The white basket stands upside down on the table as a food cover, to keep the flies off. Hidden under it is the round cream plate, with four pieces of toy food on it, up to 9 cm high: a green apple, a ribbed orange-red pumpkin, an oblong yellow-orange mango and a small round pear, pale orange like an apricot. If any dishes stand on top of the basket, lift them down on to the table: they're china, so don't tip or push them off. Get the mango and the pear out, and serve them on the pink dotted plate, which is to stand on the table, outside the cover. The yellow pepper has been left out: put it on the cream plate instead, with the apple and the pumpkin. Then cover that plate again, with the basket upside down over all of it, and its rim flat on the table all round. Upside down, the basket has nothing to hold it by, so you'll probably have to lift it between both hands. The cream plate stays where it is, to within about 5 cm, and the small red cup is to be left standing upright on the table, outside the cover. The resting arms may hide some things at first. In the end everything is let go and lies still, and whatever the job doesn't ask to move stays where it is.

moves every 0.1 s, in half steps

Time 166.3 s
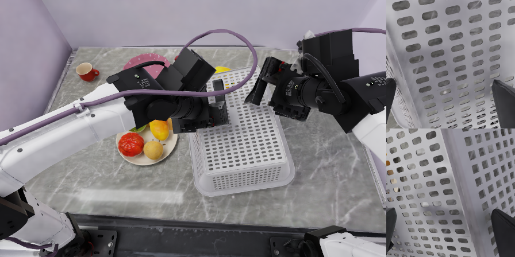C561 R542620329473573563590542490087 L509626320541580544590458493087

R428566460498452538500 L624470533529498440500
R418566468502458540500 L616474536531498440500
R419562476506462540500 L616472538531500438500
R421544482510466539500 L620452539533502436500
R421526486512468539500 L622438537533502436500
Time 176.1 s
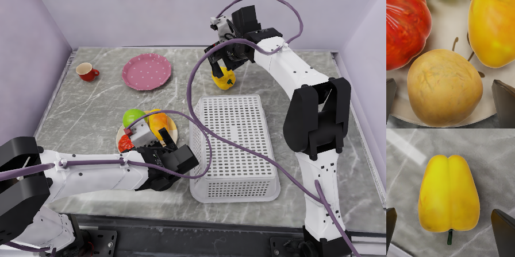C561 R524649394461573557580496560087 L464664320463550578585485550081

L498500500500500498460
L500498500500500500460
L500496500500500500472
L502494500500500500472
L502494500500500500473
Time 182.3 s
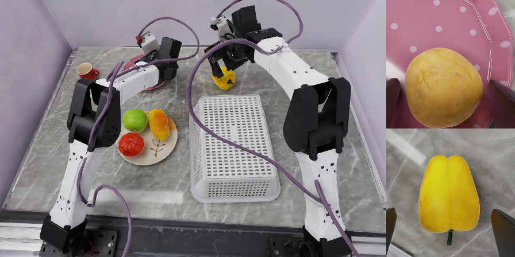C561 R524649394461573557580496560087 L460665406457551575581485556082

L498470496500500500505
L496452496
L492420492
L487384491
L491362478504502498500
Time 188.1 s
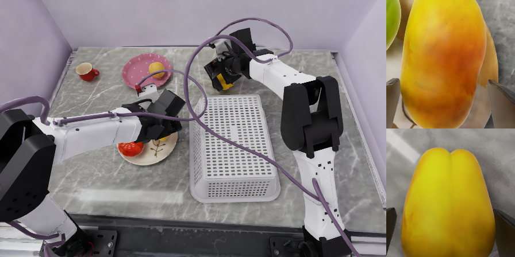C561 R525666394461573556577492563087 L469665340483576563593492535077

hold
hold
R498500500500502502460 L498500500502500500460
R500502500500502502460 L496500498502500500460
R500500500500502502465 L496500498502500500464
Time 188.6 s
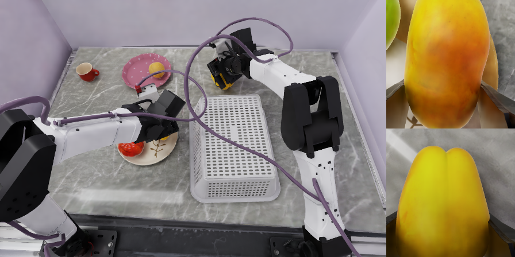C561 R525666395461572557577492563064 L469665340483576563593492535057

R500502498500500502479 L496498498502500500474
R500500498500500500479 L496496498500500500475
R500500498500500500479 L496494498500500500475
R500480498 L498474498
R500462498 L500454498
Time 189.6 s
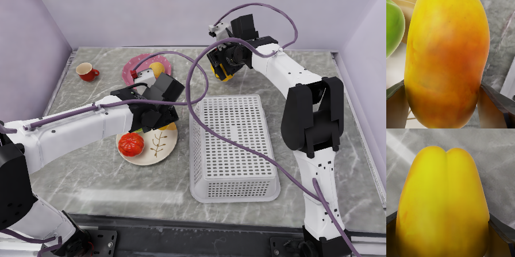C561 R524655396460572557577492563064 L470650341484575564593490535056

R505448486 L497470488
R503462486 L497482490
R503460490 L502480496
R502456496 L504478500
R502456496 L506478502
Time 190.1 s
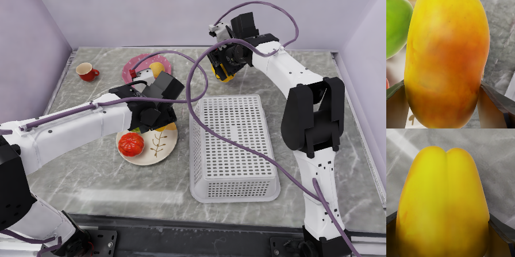C561 R525655394461574555577493564064 L468650340482577562593494535056

R500454498 L506478504
R500454502506502502490 L504480504
R500458504506502502490 L504486502
R498466504506502502490 L502492500
R500482504
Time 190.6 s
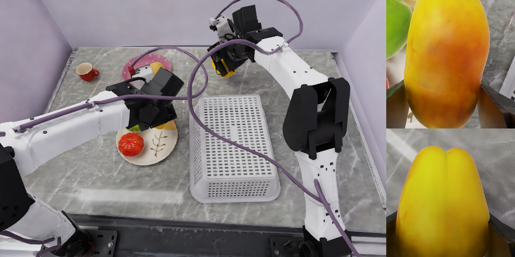C561 R525649395461572557577492563064 L469647340483576563593492535056

hold
R500514500
R500516500
R500516500
R502516500
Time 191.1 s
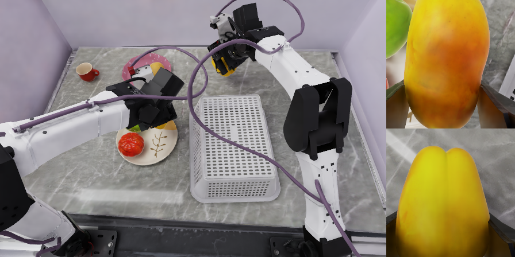C561 R525648395460572557577492563064 L469647340483576563593492536056

R500516500
R500514500
R500514500
R500514500
R500514500
R500514500 L493490514500504500490
R500514498 L488478529500508500490
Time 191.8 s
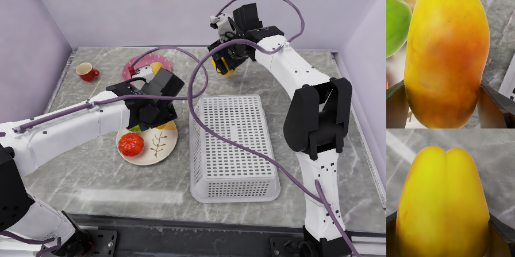C561 R525648395461572558578492563064 L469646340483576563593492535056

R500514498 L471462564502514500490
R500514500 L459452592500522500490
R489502489498498500490 L441466627498528500490
R479490477 L436486648496536500490
R447474455498494500490 L441518658494544502490
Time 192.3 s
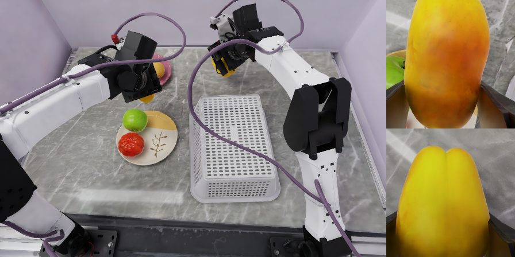C561 R525649394461573557578493562064 L458636360487574566595490529056

R420460434500492500490 L445536657492548502490
R377452421502490502490 L449536659494552500490
R347440418506488504490 L453524661498552498490
R341438417510490505490 L456526653500550498490
R351454414510494505490 L457538635498548498490
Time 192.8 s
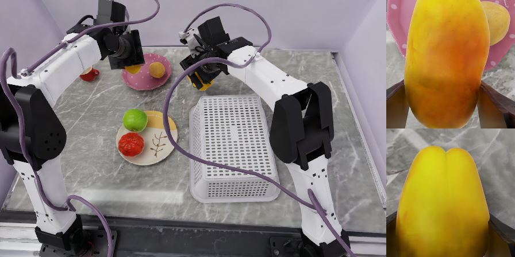C561 R500651379458576550572494570064 L445638392499573568599491511056

R376464399510496505490 L466578602492546498490
R394464386510498505490 L472610580488544499490
R411456373512498507490 L483630547488538499490
R419446368517498509490 L492630531490530499490
R427442372517498513490 L501606516496524496490
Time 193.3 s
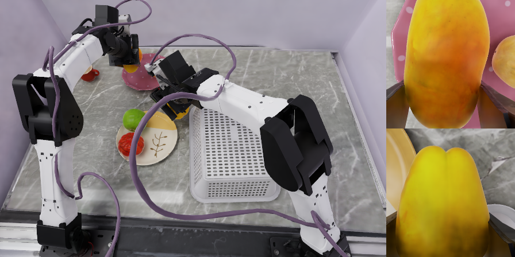C561 R481655353457578545567493574064 L438654404508577563600493495056

R429446374517500513490 L505582516502518494490
R436458395515500513490 L505570516504514494490
R449472415513502511490 L503568514504510494490
R469502452511504511490 L501558512502508494490
R487524481511506509490 L499550510500508494490
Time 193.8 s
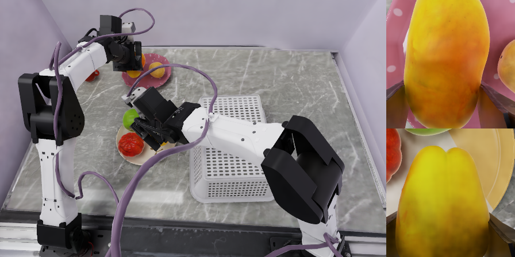C561 R470657331454577545563493577064 L439660405511576564599493492056

R496528502511508509490 L498542508500508496490
R495520510511506509490 L498538508500508496490
R489514511511504509490 L498536508500508496490
R488520509508502508490 L498538506500508494490
R494520504506502506490 L498536502498506496490
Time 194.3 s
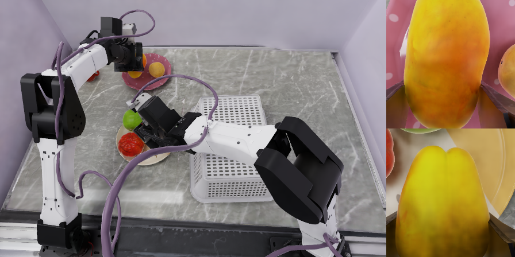C561 R470662332452574548565492576064 L440663406513576564599492490056

R496516500 L496528500498504496490
R498508500 L498512500
hold
L502502498
L502502496
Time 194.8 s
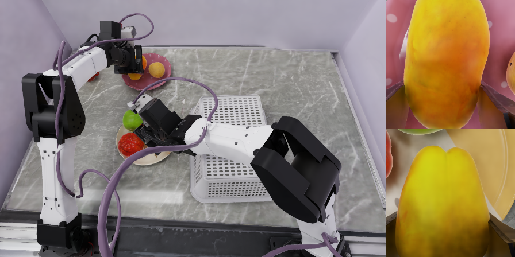C561 R470663333452573549565492575064 L439665406515575564599491488056

L502502496
L502502496
hold
hold
hold
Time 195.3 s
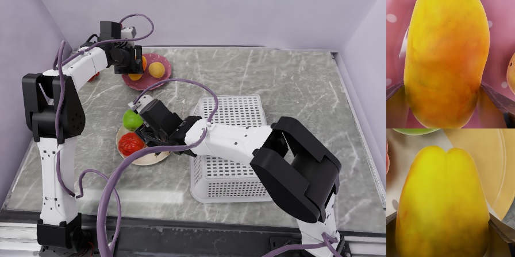C561 R470664333452572550566492575064 L439665406515575564599491488056

hold
hold
R500498498500500500522 L500498496498500500520
R502496498500500498522 L500498498498500500520
R500494498500500500521 L500496496498500500524
R500490498 L500490498498500500508
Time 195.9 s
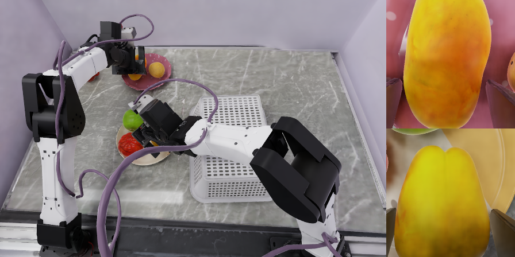C561 R470664333452572550566492575085 L439666406515576563599491488078

R500470496 L498472500500500500505
R498450496 L496452502
R496412492 L494416504
R492370492 L492382506
R502330494500504508500 L500370498
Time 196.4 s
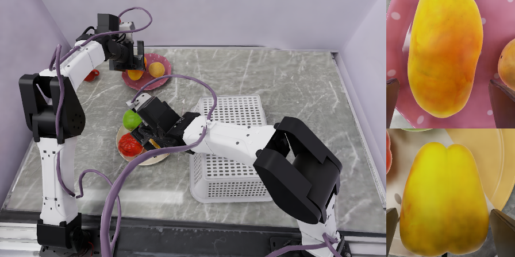C561 R470659332454574549566492575085 L439658406515576563599491488080

R520312493499512512500 L507378482502498498500
R566328490491524517500 L531400444498498494500
R601354486483532519500 L554394421497496488500
R648402490475542521500 L581388399503494484500
R676440490471546524500 L610388386507494482500
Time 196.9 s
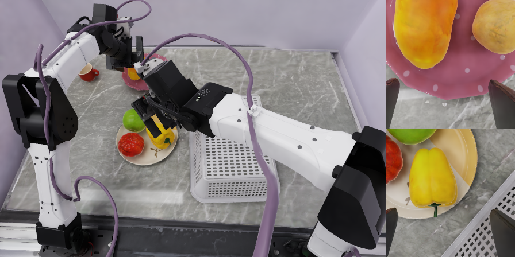C561 R482631332453569555578503563085 L444649393517581556599486490080

R691476479465546524500 L624406383509492479500
R685488476465542526500 L622422389511490477500
R675486474468540530500 L615436398511486477500
R671482475470540532500 L607442400511484477500
R667484473470538534500 L607440402513482477500
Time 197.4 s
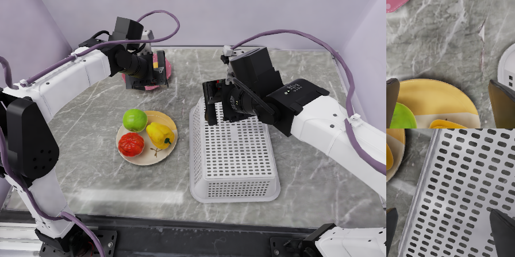C561 R520629332462571558592523532085 L468643366525581553597476491080

R663490471470538534500 L609436400513482475500
R644510468470532532500 L611436400513482475500
R622528463472526530500 L611436400511480475500
R578534464475516525500 L607442400509480475505
R546532467481508521500 L605448398507480476505
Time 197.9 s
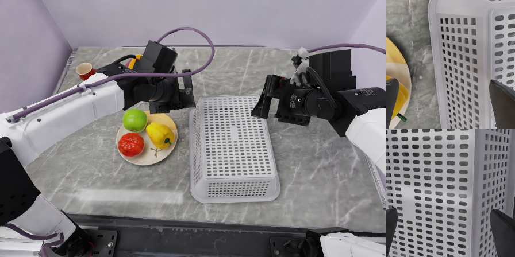C561 R549632331467574559592539502085 L490638342532579552594467494083

R515512473489498517500 L591452409507480476500
R499500478495494512500 L580454421507478478500
R491492484497494510500 L557454449507478480500
R491490484498494508500 L540458470509480483500
R493492486498494506500 L520462493509482487500
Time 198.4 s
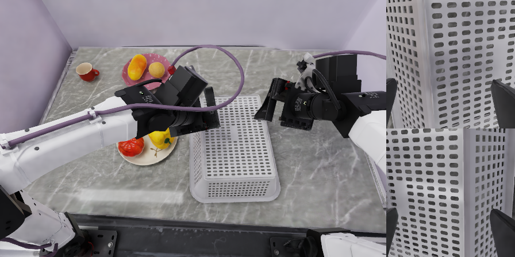C561 R550634329464574557590543500085 L504636326535578552591459499085

R493492486498494506500 L506466506510486491500
R495494486498496504500 L501466510510488491500
R497496488 L499466512510492493500
R500498492 L501466510510492493500
R502502496 L501466510512494493500
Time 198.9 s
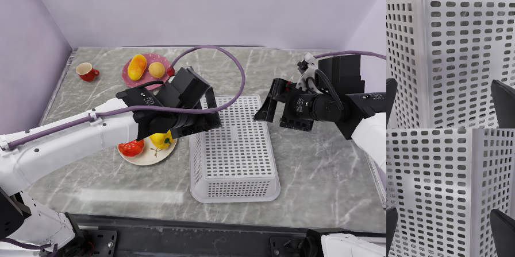C561 R549633328461573556589546502085 L504636326534577554591458502085

R502504500 L501468510510494493500
L502474506508498496500
L504486504
L504498502
L506500502
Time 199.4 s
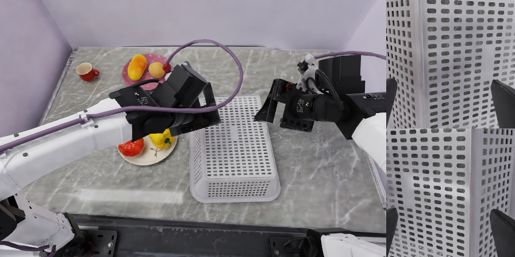C561 R549633327461574555589546502085 L504632326535574558590456502085

L504500502
L504500502
L504500502
L504500502
L504500502
hold
L502504500
L502506500
L500508500
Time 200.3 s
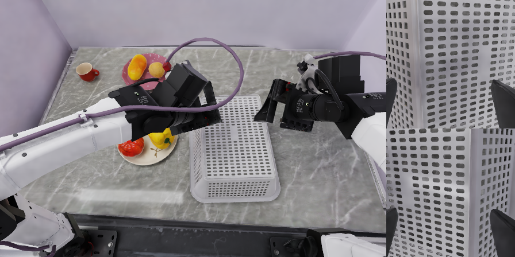C561 R549633327461574555589546502085 L504631327535573558589455502085

L500506500
L500506500
L500504500
hold
hold
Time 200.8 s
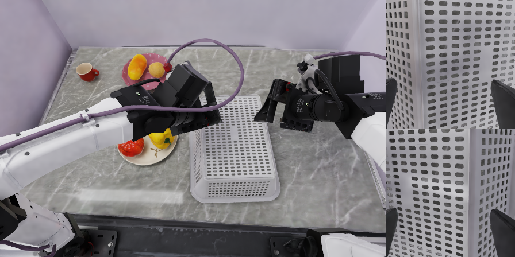C561 R549633328462574555589545501085 L504632327535574558590456502085

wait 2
R496512500 L502514498
R494526500 L504528498
R490550501 L508554498
R488568499 L508580494
R478562503 L515588489
R470552506 L524578491
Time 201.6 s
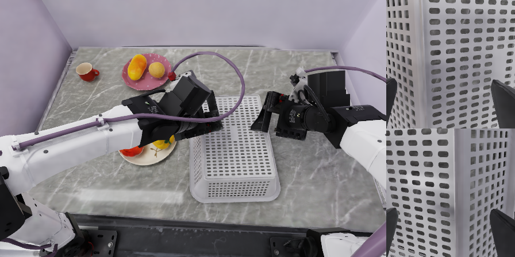C561 R548644326462576553590544501085 L506641326535574557590457501085

R467528512506502502500 L530550496
R467516512506504504500 L530532500
R464500510505500510500 L534506500501496490500
R460492502503496514500 L544486498503498482500
R444480495501488524500 L572456494504506466500
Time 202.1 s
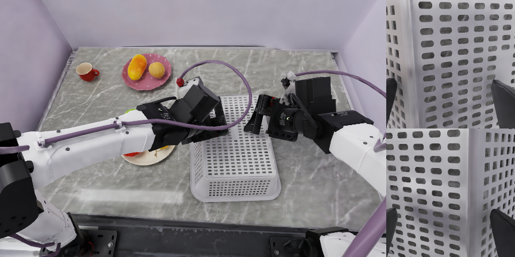C561 R545647327463575555590543502086 L510645327535574558590457500085

R423470488502482532500 L598428491507510454500
R419442480502478536500 L605392482509512447500
R414412475502476538500 L613356476509514441500
R414380469502476538500 L613326472509514443500
R414350465504476538500 L612300468509512441500
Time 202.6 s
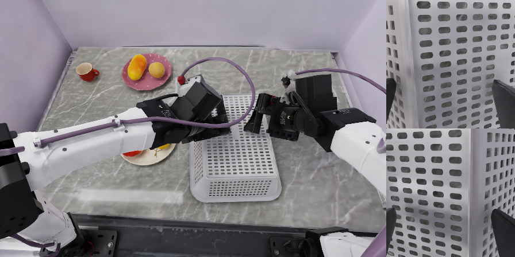C561 R545644327464575555590543501087 L510641326534575557591459500087

R410328467506476540500 L604284468509512441500
R404326461504476540500 L594284465507512440500
R380336461502474542500 L570294462507514440500
R357346458500474542500 L550306463505516442500
R324368462500476544500 L516332471505516444500
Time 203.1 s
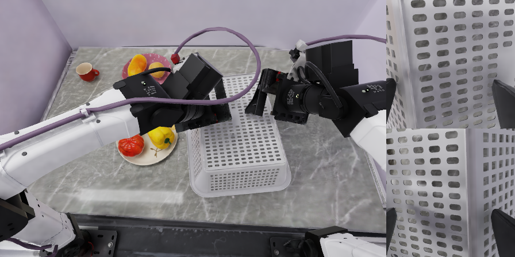C561 R541622328464572560591541505087 L506623324532575558592460501087

R300386469501478546500 L491348488507518444500
R284414476497482546500 L476372499509522441500
R279430480495484546500 L472394502511526443500
R279434486497488548500 L474416497509530445500
R281424494503490550500 L478430497509534449500
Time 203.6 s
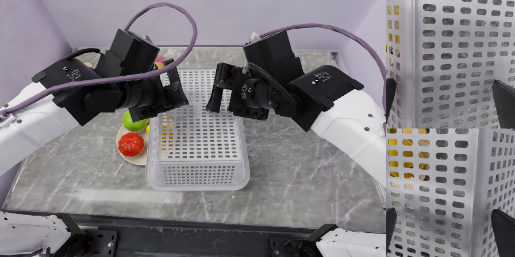C561 R515619327462573557591542506087 L481614328529575560591460506087

R282410500509492552500 L476440497507536452500
R278398508515494553500 L472448496507538454500
R276390510517496555500 L470454494506540456500
R274388510517496555500 L467460490506540458500
R278398508517496557500 L471474484504542460500
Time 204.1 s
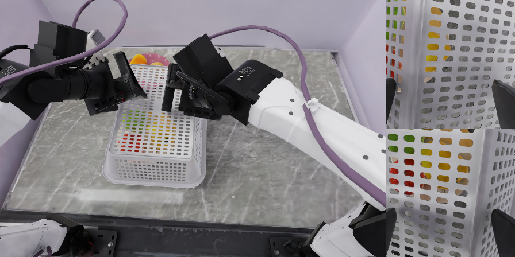C561 R489619329463573558591542505087 L455613333529574561591459507087

R282408502517496557500 L477492475500544460500
R308432497515494557500 L502520468498544460500
R328446497515494557500 L524540467498544460500
R358460500517492559500 L554556465500542460500
R374464505519494561500 L570560466502538458500
